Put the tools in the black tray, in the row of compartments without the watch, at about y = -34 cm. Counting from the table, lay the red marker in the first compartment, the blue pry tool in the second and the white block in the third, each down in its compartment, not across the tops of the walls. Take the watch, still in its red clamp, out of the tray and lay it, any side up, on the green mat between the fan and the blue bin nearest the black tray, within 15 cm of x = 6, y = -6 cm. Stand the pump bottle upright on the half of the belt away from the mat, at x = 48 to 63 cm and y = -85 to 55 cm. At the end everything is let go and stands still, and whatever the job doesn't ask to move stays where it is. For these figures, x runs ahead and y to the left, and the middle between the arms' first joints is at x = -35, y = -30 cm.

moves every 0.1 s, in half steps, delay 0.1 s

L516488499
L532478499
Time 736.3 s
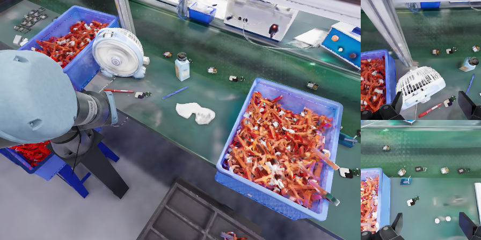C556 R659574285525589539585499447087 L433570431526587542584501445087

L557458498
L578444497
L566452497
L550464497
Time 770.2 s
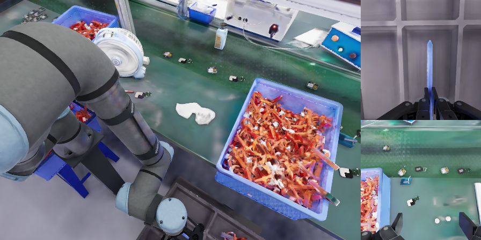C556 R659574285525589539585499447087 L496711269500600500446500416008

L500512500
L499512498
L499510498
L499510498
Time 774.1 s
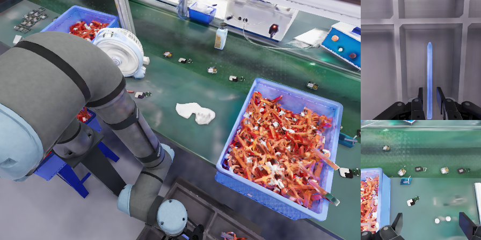C556 R659574285525589539585499447087 L496713269500600500446500416025

L559430513489488471500
L578430516487486463500
L562446513490488469500
L546464509494492478500
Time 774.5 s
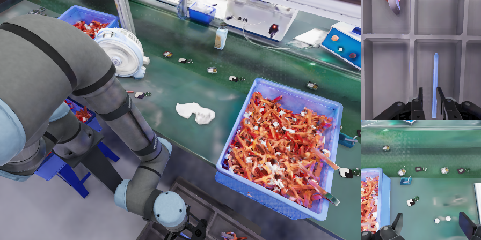C556 R659574285525589539585499447087 L503706270510599497450502414025

L526480508496494486500
L512490504499498494500
L505496504
hold
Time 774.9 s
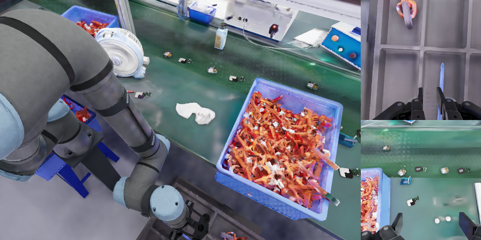C556 R659574285525589539585499447087 L507702271518598495452504412025

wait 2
L523502495497498495500
L582504480494492483500
L656506463488486465500
L714508450484482451500
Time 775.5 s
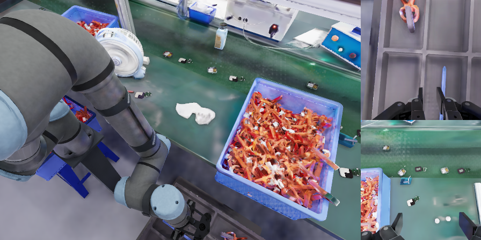C556 R659574285525589539585499447087 L511702270521598494453505412025

L734508449481480446500
L704506457482482452500
L642504471486486466500
L586504482492492479500
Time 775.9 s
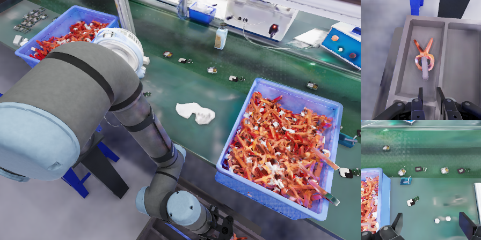C556 R659574285525589539585499447087 L539703264543590489462507408025

L543504490495496489500
L520504495
L510504496
L503504498
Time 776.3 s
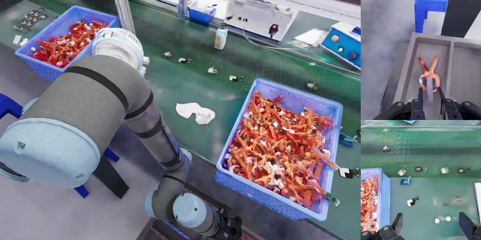C556 R659574285525589539585499447087 L544703263548587488464507407025

hold
hold
hold
hold
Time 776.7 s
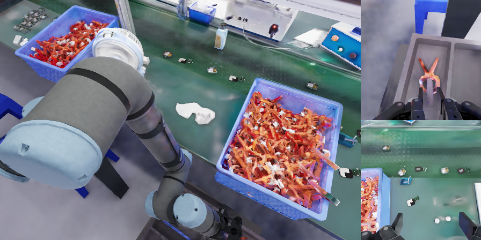C556 R659574285525589539585499447087 L544703263548587488464507407025

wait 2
L498504501
L498508501
L500510500
L499514498500498500500
L500512500
L500512500
L500510500
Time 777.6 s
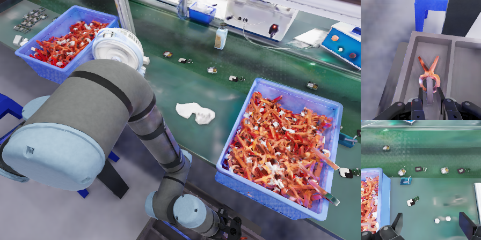C556 R659574285525589539585499447087 L544705263547587488465507407025

L500510500
L502510499
L501508497
L501508497
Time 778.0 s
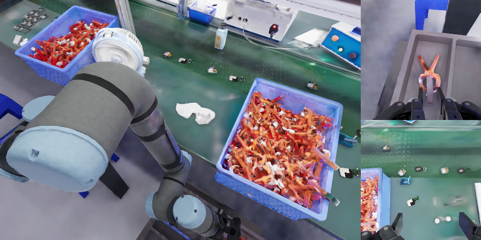C556 R659574285525589539585499447087 L544706263548587489465507407025

L502508499
L500508500500498500500
L500508500
L500508500
